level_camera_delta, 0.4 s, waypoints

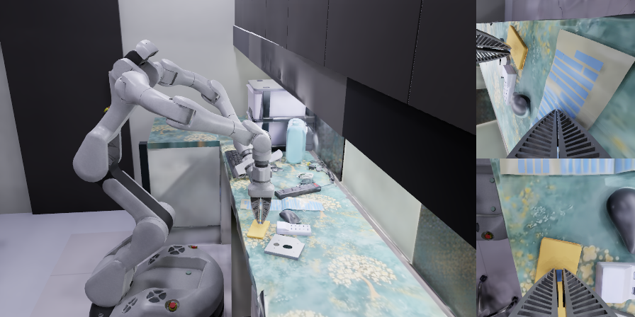R 90 816 1511, 0 100 1, 100 0 -7, 8. L 129 839 1731, 32 61 -72, -25 79 56, 0. Camera 854, 0 34 94, 100 0 0

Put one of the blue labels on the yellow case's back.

R501509494500500500494 L499502501500500500500
